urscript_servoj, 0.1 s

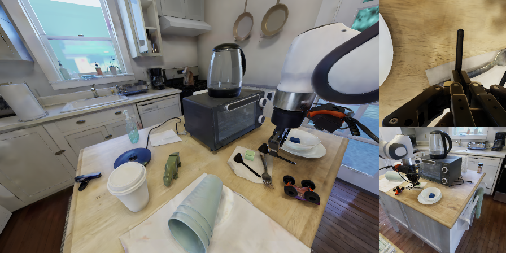R joints -4 10 2 -145 -1 155 -2, 461 -15 53, 1 0 -100, -2 100 0, 7. Camera 381 411 351, 71 -53 -47, -63 -77 -7
servoj([-0.0754, 0.1701, 0.0365, -2.5348, -0.0243, 2.7099, -0.0308])
rq_move(236)

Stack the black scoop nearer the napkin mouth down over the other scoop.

servoj([-0.0017, 0.1929, 0.0486, -2.4333, -0.0263, 2.6171, 0.2035])
rq_move(255)
